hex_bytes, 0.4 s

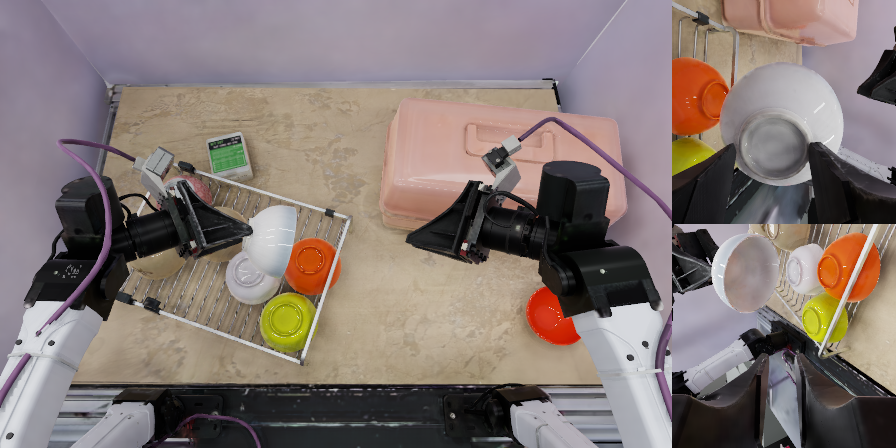R 114 555 181, -79 46 39, 51 86 2, 19. L -161 592 204, 81 37 46, 45 -89 -6, 54. Camera 847, -1 94 34, 100 1 0

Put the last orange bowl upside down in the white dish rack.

7E9A2D6D75C380E708C8A84B75C6DF9BF7E894493E
